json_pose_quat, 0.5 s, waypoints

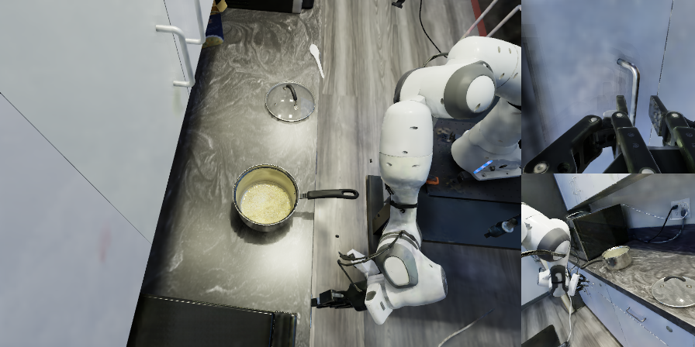R 504 497 -115, 77 13 -63, -63 3 -77, 27. Camera 667 629 939, 3 -45 -89, -100 -7 1
{"arm": {"position": [0.504, 0.497, -0.115], "rotation": [0.347, -0.649, 0.626, -0.257], "gripper": 0.027}}

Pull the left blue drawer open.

{"arm": {"position": [0.521, 0.511, -0.139], "rotation": [0.347, -0.654, 0.624, -0.249], "gripper": 0.000}}
